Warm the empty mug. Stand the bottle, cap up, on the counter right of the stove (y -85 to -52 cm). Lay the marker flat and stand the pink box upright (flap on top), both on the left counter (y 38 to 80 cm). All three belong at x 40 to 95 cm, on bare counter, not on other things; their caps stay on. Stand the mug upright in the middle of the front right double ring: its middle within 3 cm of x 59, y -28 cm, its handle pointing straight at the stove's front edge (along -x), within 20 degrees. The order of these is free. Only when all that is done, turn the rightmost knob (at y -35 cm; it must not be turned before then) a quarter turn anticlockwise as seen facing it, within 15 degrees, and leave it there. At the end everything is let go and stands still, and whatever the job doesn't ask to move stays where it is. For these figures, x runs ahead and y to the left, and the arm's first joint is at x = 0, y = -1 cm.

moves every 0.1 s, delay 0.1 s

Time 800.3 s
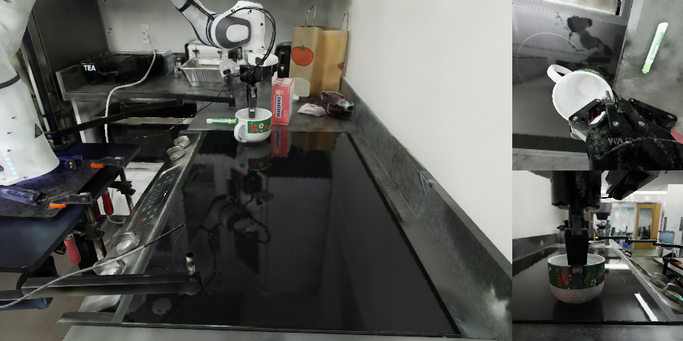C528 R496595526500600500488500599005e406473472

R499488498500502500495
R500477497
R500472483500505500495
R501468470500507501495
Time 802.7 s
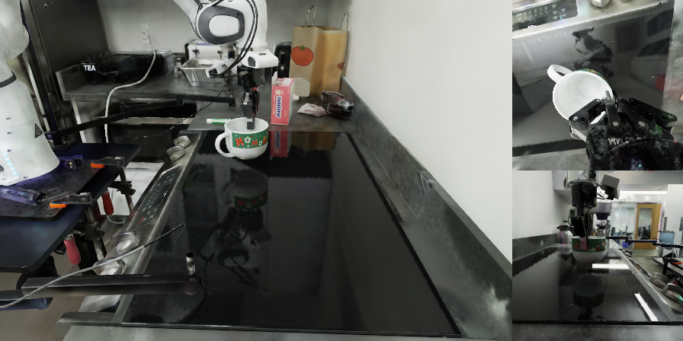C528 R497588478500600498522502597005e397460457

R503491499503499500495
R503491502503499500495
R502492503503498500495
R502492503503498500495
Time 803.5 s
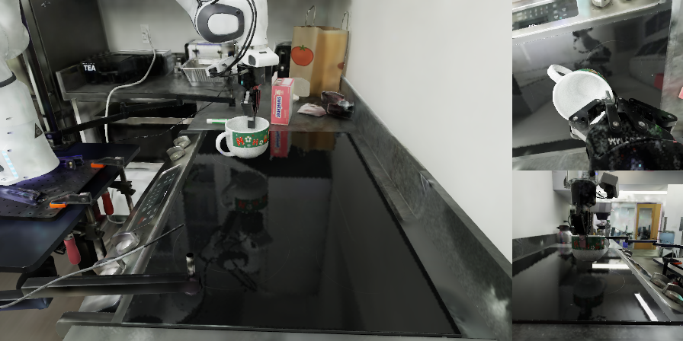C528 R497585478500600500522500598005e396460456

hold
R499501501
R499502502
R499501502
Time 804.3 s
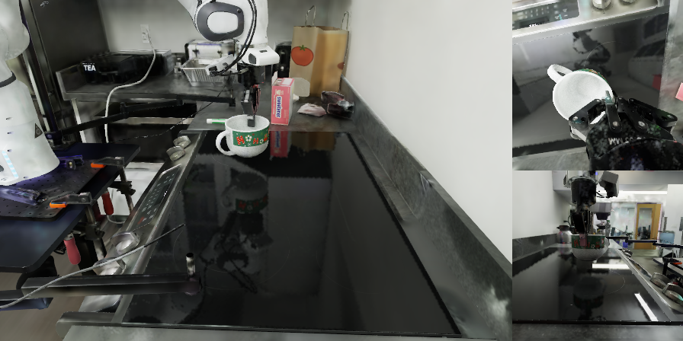C528 R497585478500600500521500598005e396459456

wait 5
R502501485500504500495
R502501470500507500495
R502501458500509500495
R501500450499510500495
R500500448499511500495
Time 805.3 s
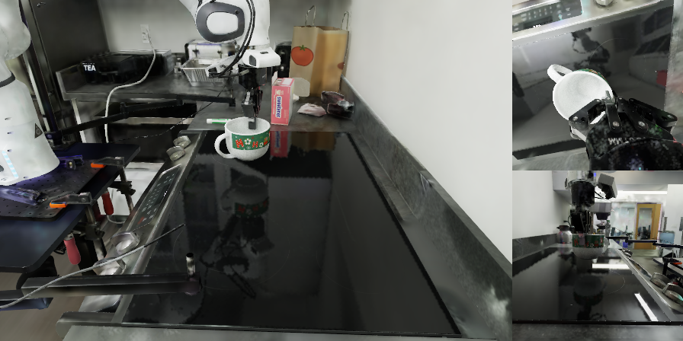C528 R498585468500600501528499596005e396459453

R499500452499510500495
R498499453500510500495
R497498453500510500495
R497498454500509500495
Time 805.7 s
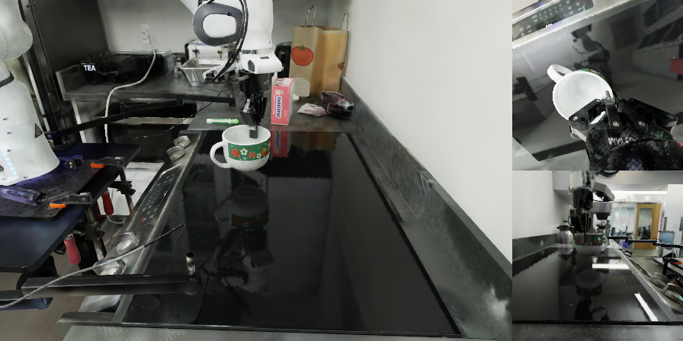C528 R499585454499600501538499592005e396459450

R497498453499509500495
R498497452499509500495
R498497454499508500495
R499497453500509499495
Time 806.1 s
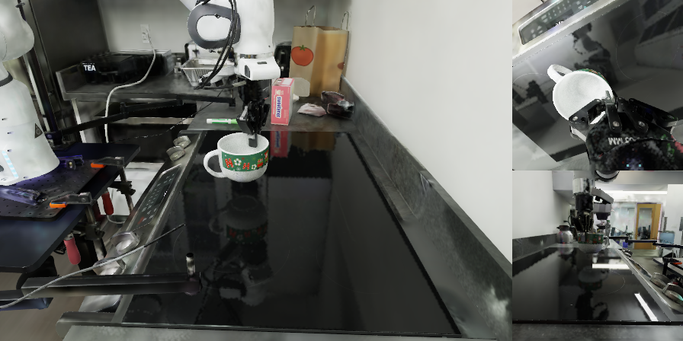C528 R499585440499600501548500588005e396459446

R500497452500509499495
R501498453500508500495
R502498452500508500495
R503500451500509500495
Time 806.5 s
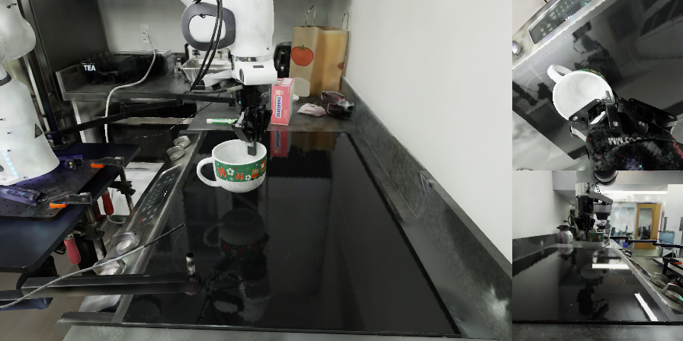C528 R499584426500600501556499583005e396460442

R503501453500508500495
R504502451499508500495
R505502451499508500495
R506502450499508500495
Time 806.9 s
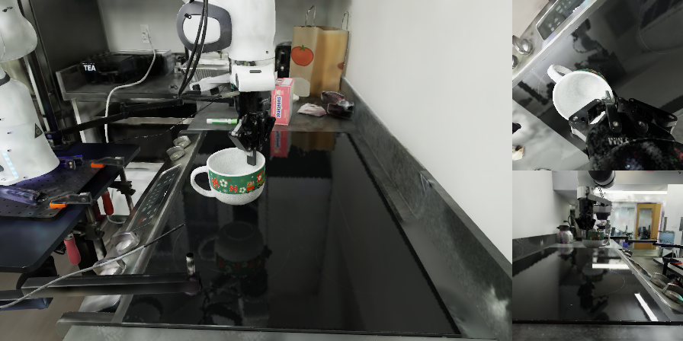C528 R499584412500600501564499577005e397461439

R506502463500506500495
R505503462500506500495
R505503460500507500495
R505508455499508500495
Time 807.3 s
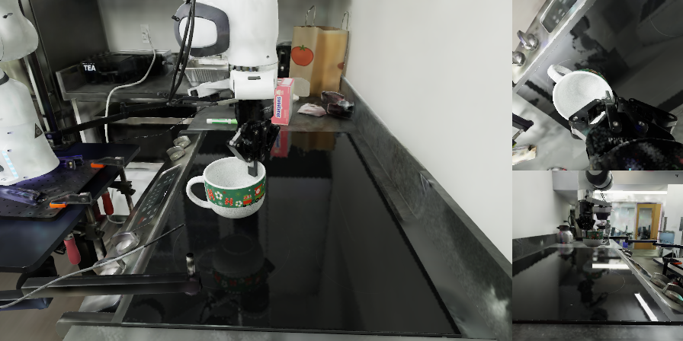C528 R500584400500600502570499571005e399464435

R504512454499508501495
R504512463499506501495
R505519475499504501495
R507521485
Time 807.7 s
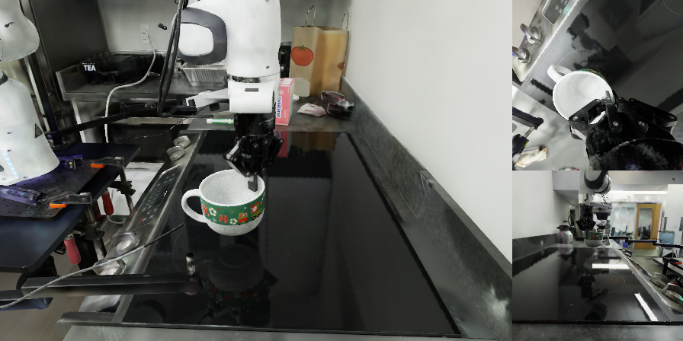C528 R500586389500600502575499566005e402467431

R507523490499502500495
R507520492
R506518492
R506515491
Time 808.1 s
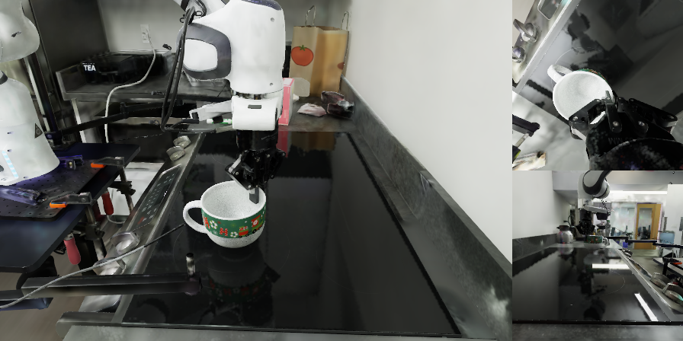C528 R501592389499600503576499565005e404471430

R505513491
R502509493
R499506496
R497503497
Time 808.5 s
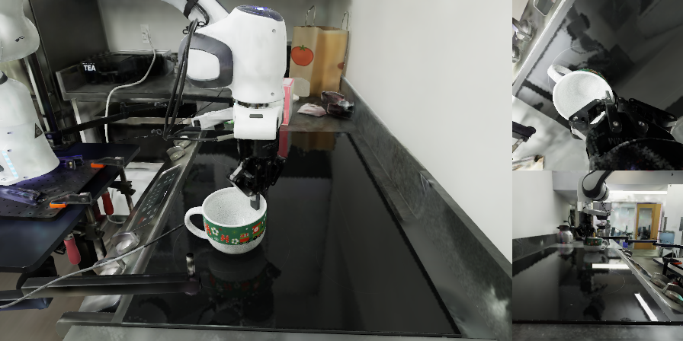C528 R501595389498600503576499565005e406472430

R497502497498501498537
R497501497498501498537
R497502498498501498534
R496503498498501499525
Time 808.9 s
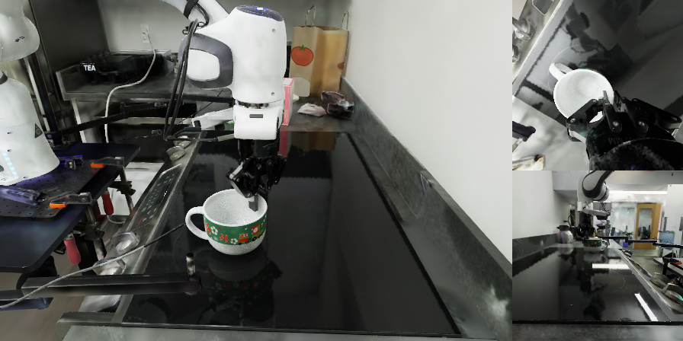C528 R502594388499600502576499565026e406472430

R495504498498501499516
R495505498498501499507
R494505499
R494504500
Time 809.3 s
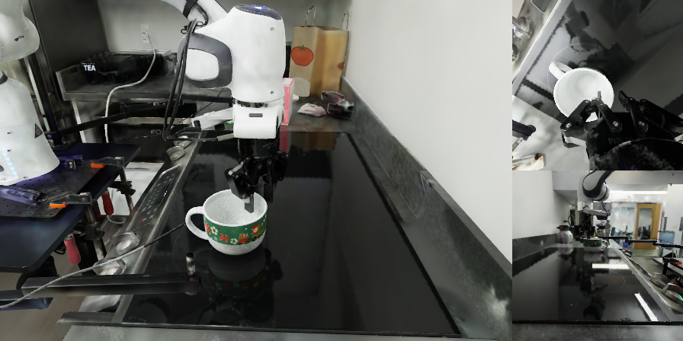C528 R502595388500600501576499565043e405472430

R496502501
R498499502
R500498501
R500498501
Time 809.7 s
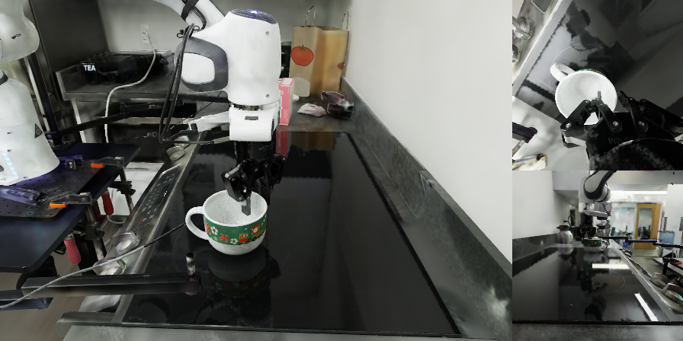C528 R500595388500600500576500565043e405472431

hold
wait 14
R502490500
R503478501
R497463502500507499500
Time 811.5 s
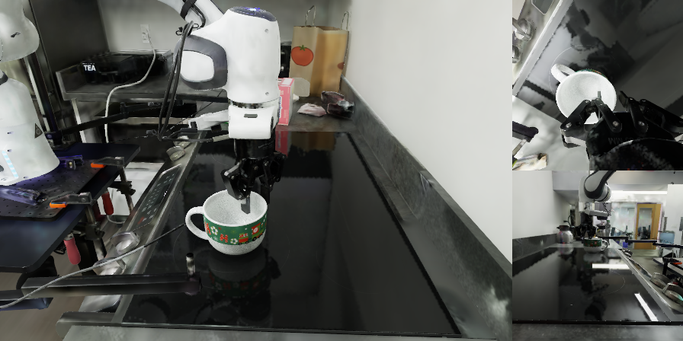C528 R501594388501600500576499565043e404470431

R488451504501515498500
R481450501501522497500
R474455498502525496500
R467465496502526496500
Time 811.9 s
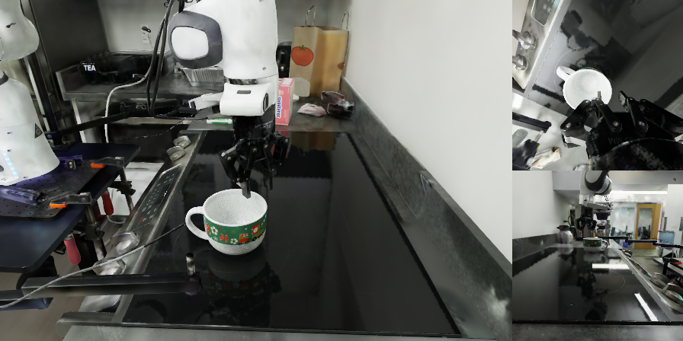C528 R500582387505600500587496550043e399465432

R463473494502526496500
R461480493502526495500
R460484493502526495500
R459487494502526494500
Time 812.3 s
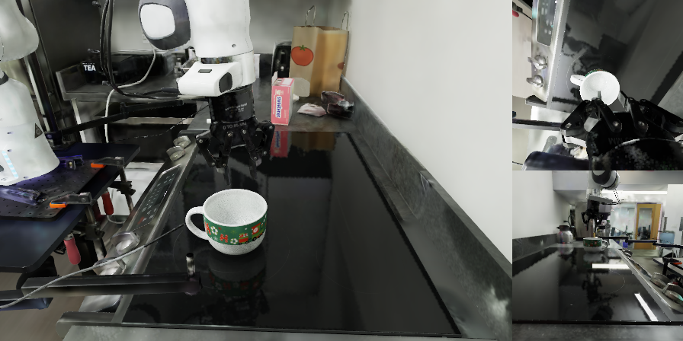C528 R491576383509600500596491525043e391458434

R458489495503526494500
R458491496503526494500
R458492497504526494500
R459494497504526493500
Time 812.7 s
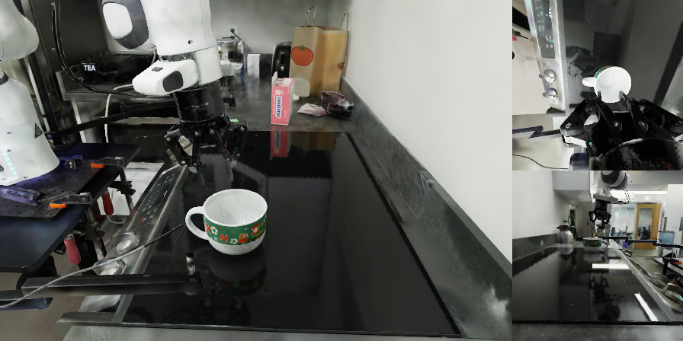C528 R480574379514599500599486498043e384453435

R459495497504526493500
R460498496504526493500
R460500496505526493500
R461503496506526493500
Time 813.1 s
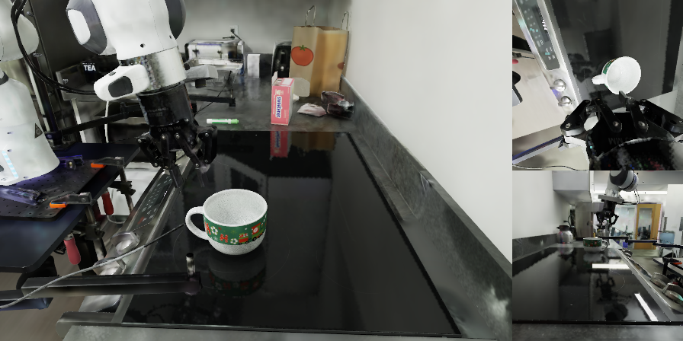C528 R470575376520598500594481471043e377449435

R461505495506526493500
R462507494506526494500
R463508494506525494500
R465509495506525494500
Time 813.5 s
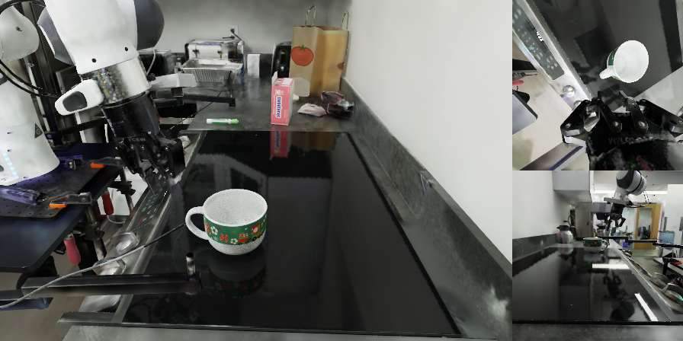C528 R459579373526597500581478445043e373447435

R466510494507525493500
R467511494507525493500
R467511493507525493500
R468512493507524493500
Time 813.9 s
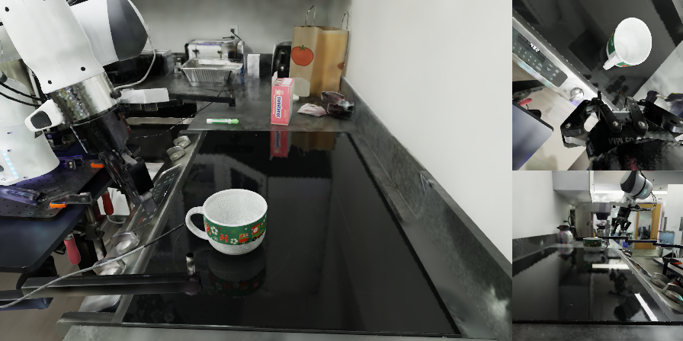C528 R450584370531595500561480423043e371447434

R468513493507522493500
R469514493508522493500
R470515492508521494500
R471517490508521494500
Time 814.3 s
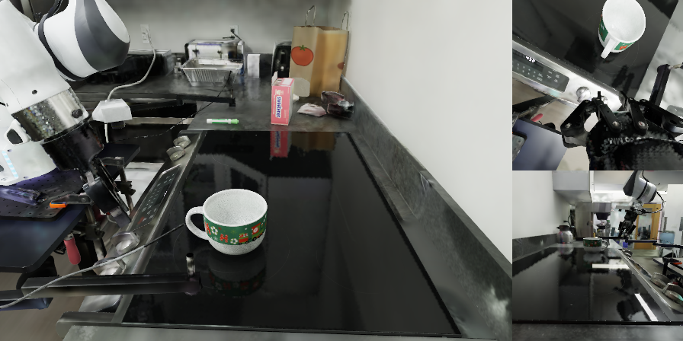C528 R441588368538593500537485408043e371447433

R472518490508521495500
R480514493505514496500
R483514495505512496500
R487512497505510496500
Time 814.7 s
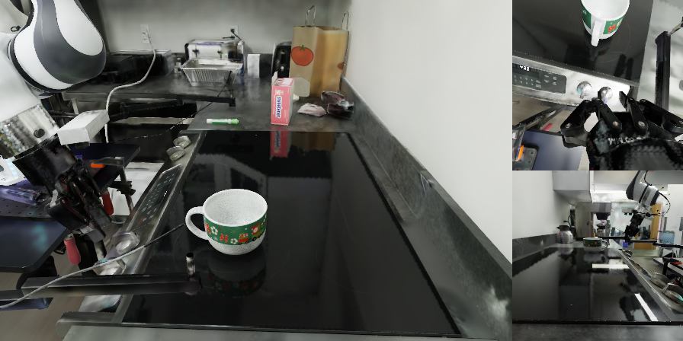C528 R433593365541591497517490402043e371448431

R487511497506510496500
R489510497505507497500
R490508497504506497500
R492507497503505497500
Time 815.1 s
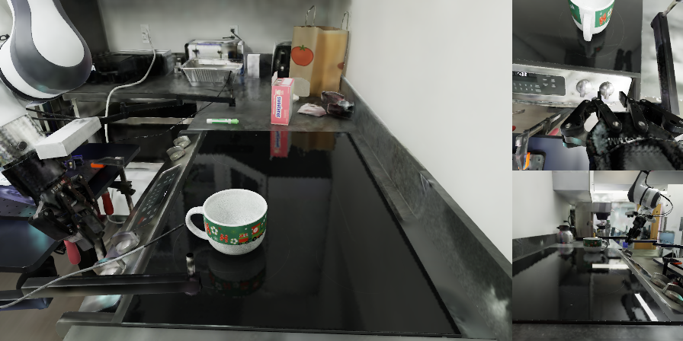C528 R429596364543590498505495400043e372449429

R493506497503504497500
R492506497503504497500
R492506497503503497500
R492506497503503497500
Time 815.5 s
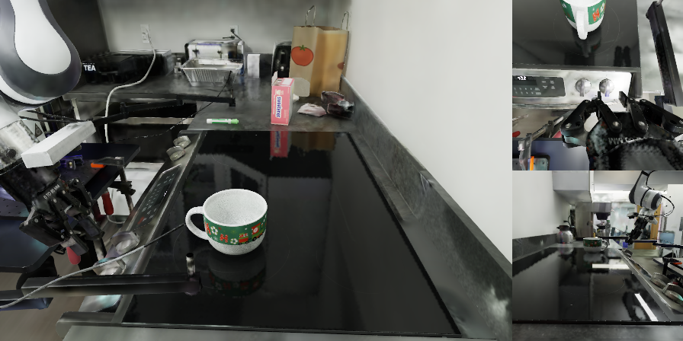C528 R427598364545589498498498400043e372449428

R494504498
R496502498
R498501499
hold
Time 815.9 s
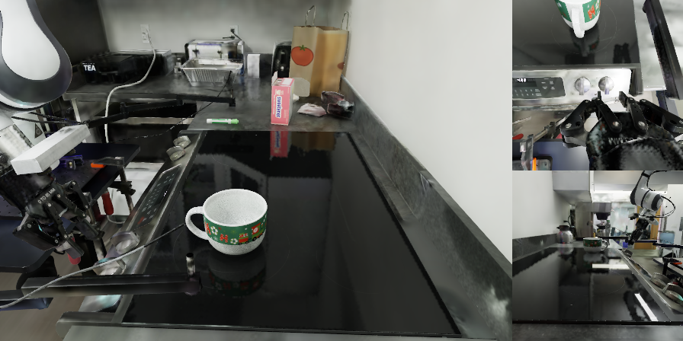C528 R426599363546589498495500400043e373450427

hold
R506510498
R511517497
R515522496
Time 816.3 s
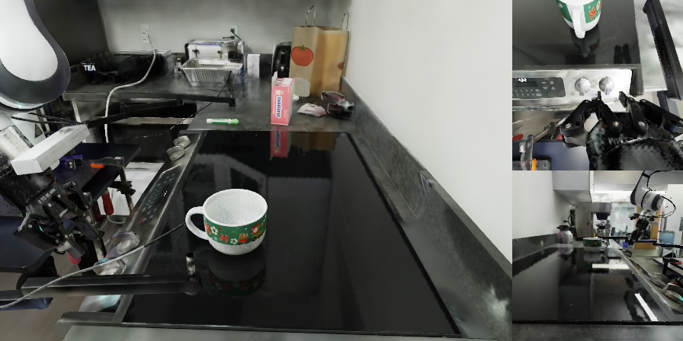C528 R426599364547588499496501400043e374450426

R513519495
R513519495
R512517495
R512516496
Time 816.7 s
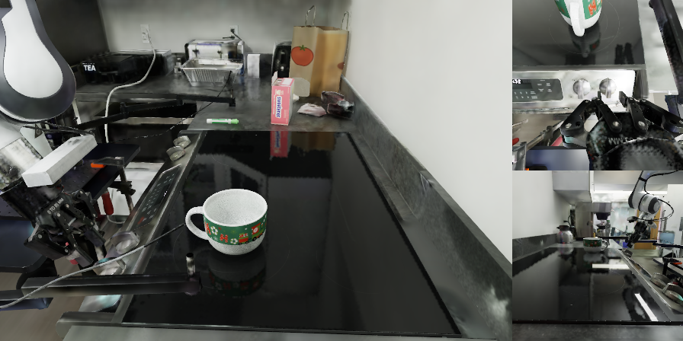C528 R429604363547588499496501400043e378453424

R511514496
R509513497
R507512498
R506511498
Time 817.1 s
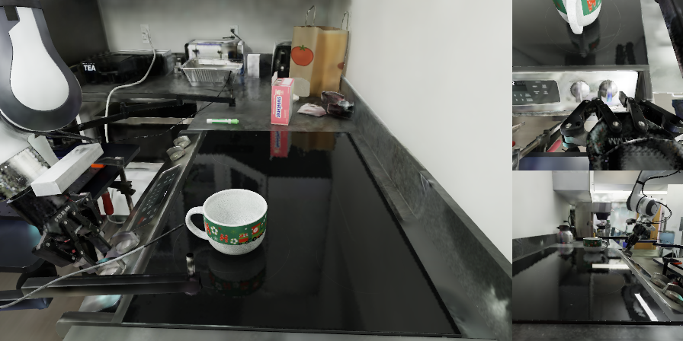C528 R431608363547588499496501400043e382455422

R504508499
R502506499
R502504499
R503502499
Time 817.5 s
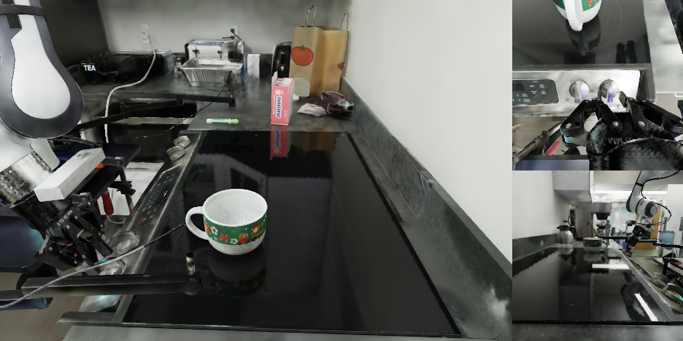C528 R430610363547589499496501400043e383456422

R503501499499499500494
R503501499499499500494
R503501499499500500486
R501501498499500500490
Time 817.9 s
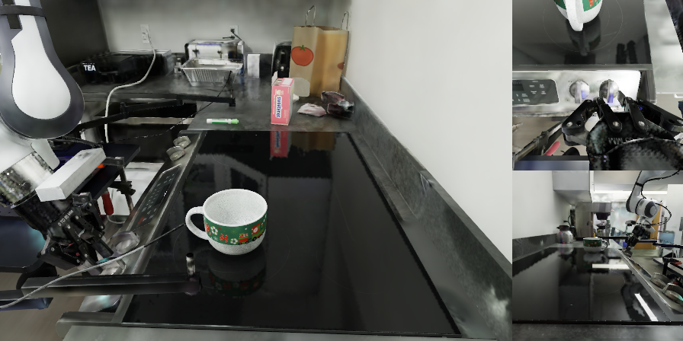C528 R431610363547588499497500400033e383457422

R500501498500500501484
R499501498500500501491
R499501499500500501484
R499501500500500501491
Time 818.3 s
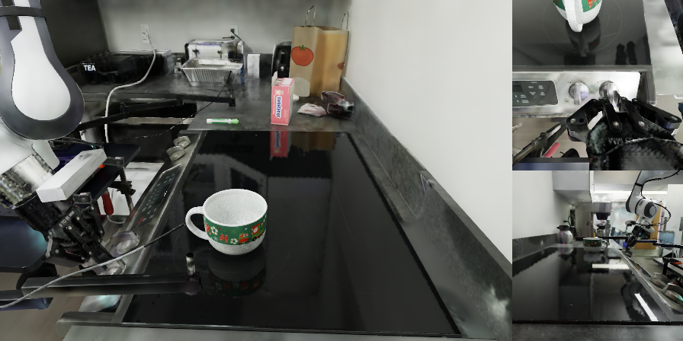C528 R432610363547588498497500400014e383457421

R499500501494489501486
R499500501489479502486
R499500501480463502486
R499500501474451502490
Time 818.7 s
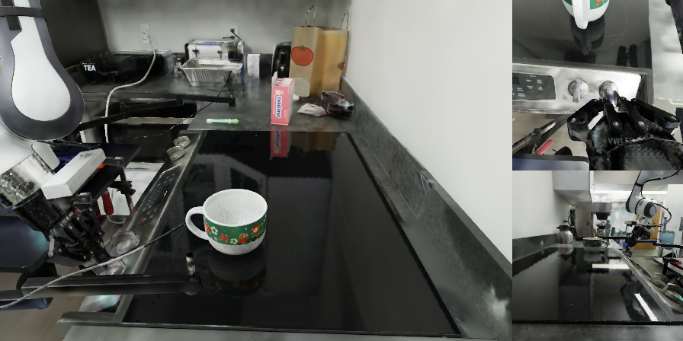C528 R431610363547588498513491401014e383457421

R499500501469441502490
R499500501466436502490
R499500502465434502490
R498501502465434502490
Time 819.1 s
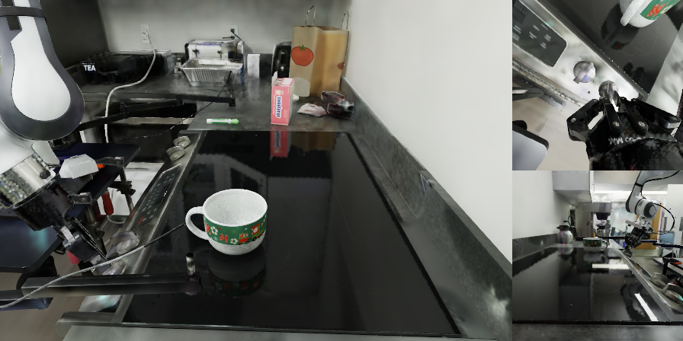C528 R432610362547588499566464434014e383457421

R498501502469442502490
R498501503473450502490
R498501503483467501490
R497501503490482501490
